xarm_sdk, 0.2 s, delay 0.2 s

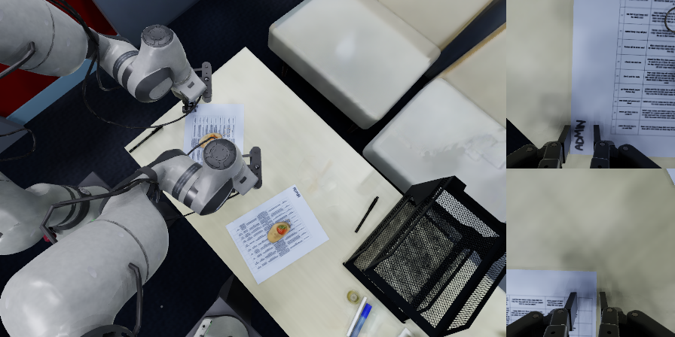R 395 30 14, 2 1 -100, -73 -68 -2, 28. L 488 315 14, -2 -2 -100, -72 -69 3, 29. Camera 340 -113 852, 14 12 -98, 67 -75 0
right.set_servo_cartesian([395.4, 29.8, 13.9, -178.6, -0.4, -46.9])
right.set_gripper_position(271)
left.set_servo_cartesian([487.7, 315.1, 13.9, 178.1, -0.1, -46.0])
left.set_gripper_position(277)

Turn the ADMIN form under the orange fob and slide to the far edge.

right.set_servo_cartesian([386.1, 44.2, 29.1, -178.7, -0.5, -38.3])
right.set_gripper_position(270)
left.set_servo_cartesian([487.6, 315.1, 13.8, 178.1, -0.1, -46.0])
left.set_gripper_position(274)
